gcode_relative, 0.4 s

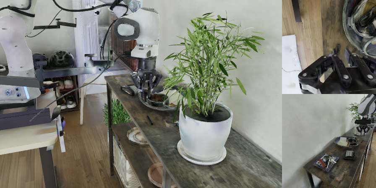R 496 -352 106, -4 -6 -100, 100 -2 -4, 25. Camera 120 -1325 553, 31 86 -39, 94 -34 1

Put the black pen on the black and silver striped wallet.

G91 G1 X-1.2 Y-25.6 Z-21.0 A0.7 B-1.1 C-2.0 S24.5
